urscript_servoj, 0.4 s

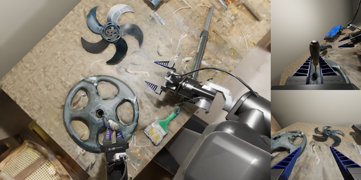R joints 31 -18 13 -118 -4 3 -83, 344 -225 160, 96 14 -26, 14 -99 1, 103. L joints -5 62 -46 -115 40 -25 113, 349 76 277, 62 -78 3, -73 -59 -35, 26. Camera 307 -32 1166, 5 -8 -100, -83 -56 0
servoj([0.5333, -0.3145, 0.2195, -2.0657, -0.0613, 0.0583, -1.4545]) # right
rq_move(0) # right
servoj([-0.0943, 1.0825, -0.8015, -2.0118, 0.6968, -0.4391, 1.9694]) # left
rq_move(191) # left

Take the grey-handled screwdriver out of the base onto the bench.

servoj([0.5361, -0.6422, 0.2130, -2.1097, -0.1374, 0.1014, -1.4074]) # right
servoj([-0.0209, 1.2182, -0.6786, -2.2063, 0.7562, -0.1997, 2.0170]) # left
rq_move(255) # left
